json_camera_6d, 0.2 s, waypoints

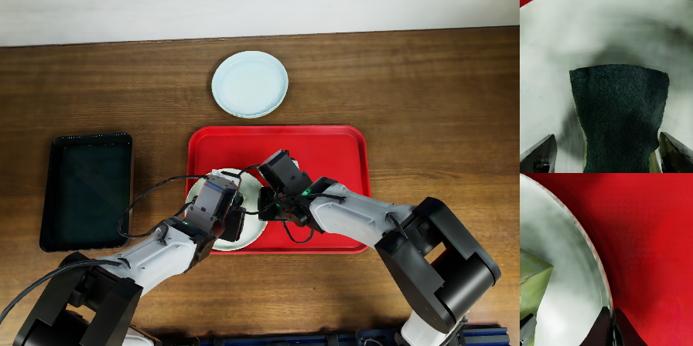R 20 71 928, -31 11 94, 95 6 30, 3. L -76 83 924, 15 -12 98, 96 24 -12, 63. Camera 916, -2 -37 -93
{"right": {"position": [0.020, 0.071, 0.928], "rotation": [0.025, -0.992, 0.128, 0.951, 0.063, 0.301], "gripper": 0.003}, "left": {"position": [-0.076, 0.083, 0.924], "rotation": [0.216, -0.964, -0.154, 0.964, 0.236, -0.122], "gripper": 0.063}}

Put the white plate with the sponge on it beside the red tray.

{"right": {"position": [0.020, 0.071, 0.927], "rotation": [0.029, -0.992, 0.123, 0.953, 0.065, 0.297], "gripper": 0.000}, "left": {"position": [-0.072, 0.067, 0.911], "rotation": [0.216, -0.964, -0.155, 0.964, 0.236, -0.124], "gripper": 0.063}}
